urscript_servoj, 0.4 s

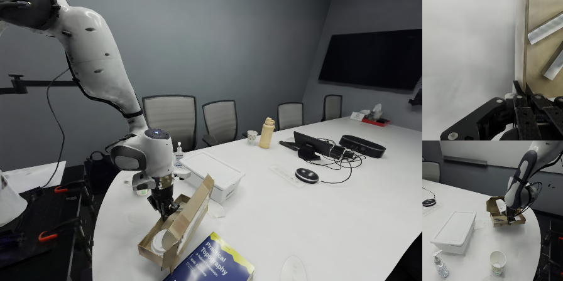R joints -8 34 -7 -135 19 170 111, 459 -155 104, 1 0 -100, 58 -82 1, 4. Camera 350 -624 648, 48 77 -42, 86 -50 6
servoj([-0.1412, 0.5977, -0.1295, -2.3598, 0.3244, 2.9652, 1.9421])
rq_move(243)

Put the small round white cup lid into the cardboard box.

servoj([-0.3232, 0.6184, -0.1736, -2.1370, 0.1864, 2.7464, 1.8656])
rq_move(254)
